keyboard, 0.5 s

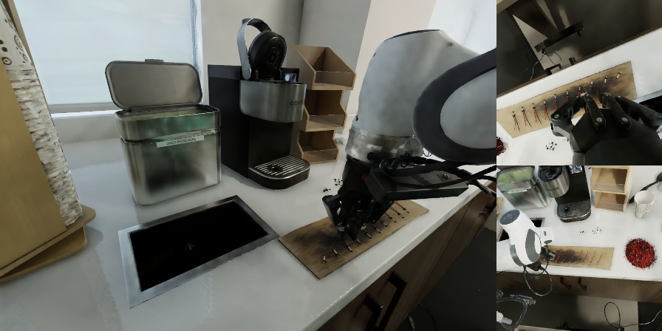R 213 300 340, -1 100 1, -99 -1 -17, 23. Camera 331, 2 42 91, 100 -4 0

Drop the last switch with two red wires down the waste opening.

> d16 f15 w6
